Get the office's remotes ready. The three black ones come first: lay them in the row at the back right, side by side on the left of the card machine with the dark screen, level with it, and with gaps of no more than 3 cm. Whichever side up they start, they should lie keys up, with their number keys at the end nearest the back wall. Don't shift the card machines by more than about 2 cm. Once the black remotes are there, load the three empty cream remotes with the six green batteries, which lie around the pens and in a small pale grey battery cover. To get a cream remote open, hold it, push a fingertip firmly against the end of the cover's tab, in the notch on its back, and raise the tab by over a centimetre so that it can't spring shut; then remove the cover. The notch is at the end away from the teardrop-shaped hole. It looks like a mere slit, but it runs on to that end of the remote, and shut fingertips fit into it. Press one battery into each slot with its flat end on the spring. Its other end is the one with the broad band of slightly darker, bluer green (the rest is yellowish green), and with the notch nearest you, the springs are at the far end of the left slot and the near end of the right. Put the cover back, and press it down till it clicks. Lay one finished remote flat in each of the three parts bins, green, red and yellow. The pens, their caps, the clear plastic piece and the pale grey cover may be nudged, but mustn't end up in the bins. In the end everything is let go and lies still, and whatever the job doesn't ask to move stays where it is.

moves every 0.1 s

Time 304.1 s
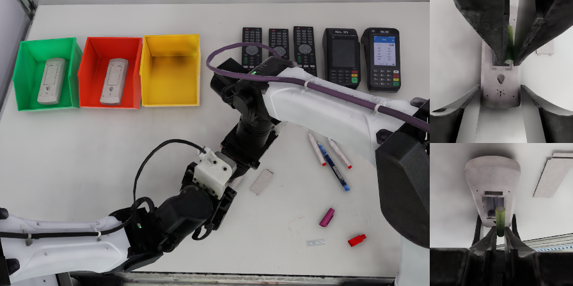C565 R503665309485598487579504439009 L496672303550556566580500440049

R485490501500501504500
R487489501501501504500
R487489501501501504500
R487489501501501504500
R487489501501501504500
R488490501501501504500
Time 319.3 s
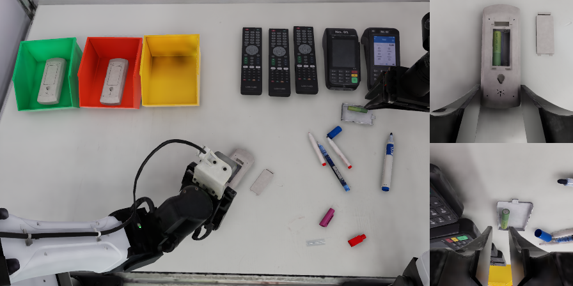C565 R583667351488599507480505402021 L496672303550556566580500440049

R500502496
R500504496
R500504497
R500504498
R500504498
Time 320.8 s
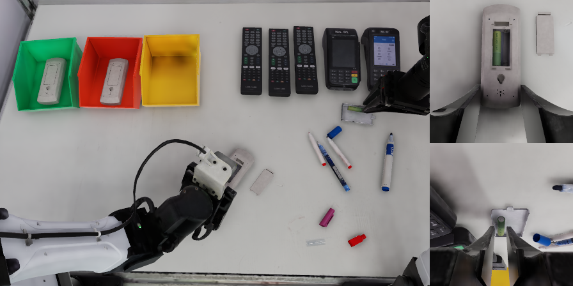C565 R583671349487599502478500403015 L496672303550556566580500440049

R503515499497502500500
R503513499
R502511500
R502510500
R502509500
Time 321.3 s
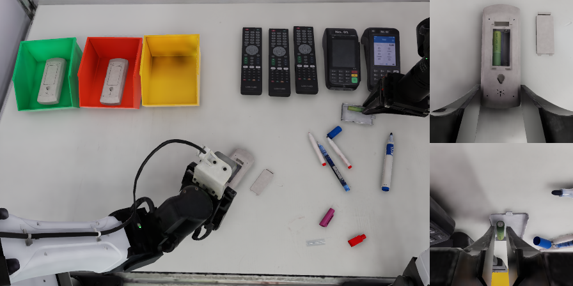C565 R583673349487599501476498403014 L496672303550556566580500440049

R502509500
R502506500
R501503500
hold
hold
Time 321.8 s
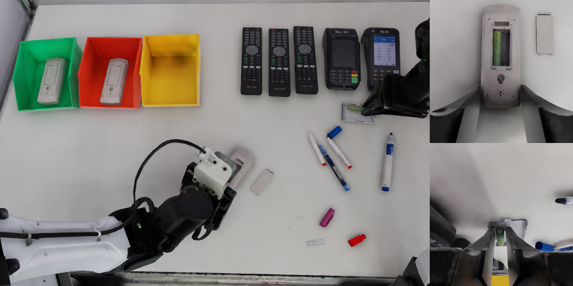C565 R583674349487599501476498403014 L496672303550556566580500440049

hold
hold
R500500498500500500495
R500500499500500500495
R500500499500500500493
R500499499500500500494
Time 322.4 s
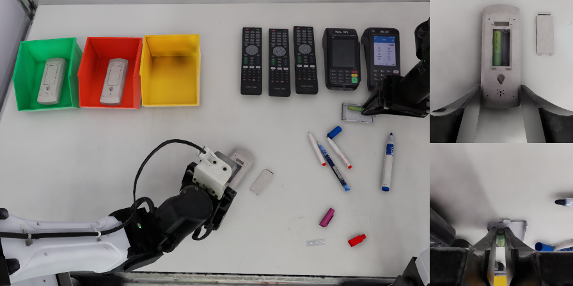C565 R583675349487599501476498403010 L496672303550556566580500440049

R500499499500499500494
R500499499500499500495
R500499499500500500504
hold
R499485499502499500500
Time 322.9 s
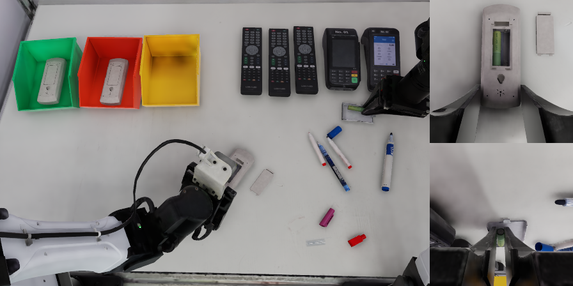C565 R583675349487599501476498403009 L496672303550556566580500440049

R499471498504499500500
R501462499507498498500
R502453500510497497500
R488454492511489494500
R473461481510481492500
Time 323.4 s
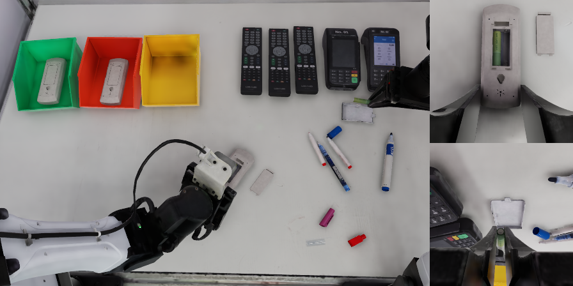C565 R583665348491599507478505403009 L496672303550556566580500440049

R455473469507472489500
R440479467506466488500
R436483466507463488500
R439485466507464488500
R443485467509465488500
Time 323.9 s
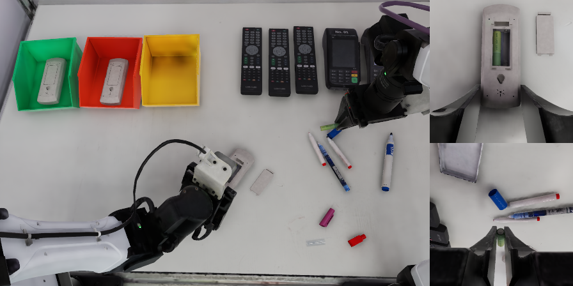C565 R560660333500600507520507402009 L496672303550556566580500440049

R443484470511465488500
R442485470512465489500
R442485470512465489500
R441486470512466490500
R440487470511467492500
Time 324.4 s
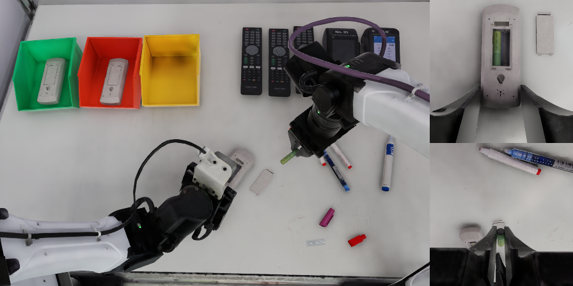C565 R536658318507598517562509422009 L496672303550556566580500440049

R441493479509474493500
R442498490507479494500
R450502506505488496500
R458507515503494496500
R470506515501498497500
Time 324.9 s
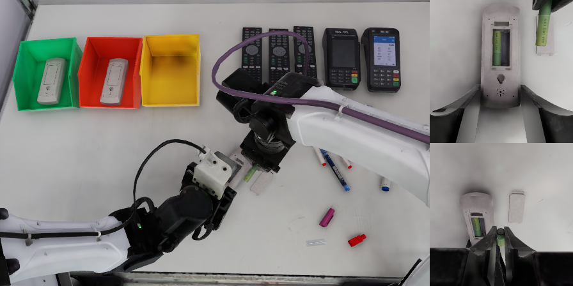C565 R517661315509597522579507438009 L496672303550556566580500440049

R476502514
R480498510
R483497507
R487496505
R489496504
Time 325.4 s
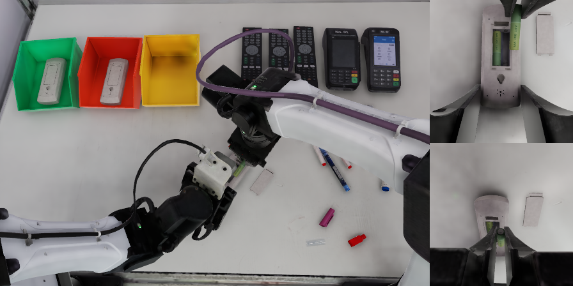C565 R512663318510597522578506438009 L496672303550556566580500440049

R491495503
R491494503
R491494503
R491494503
R493496503
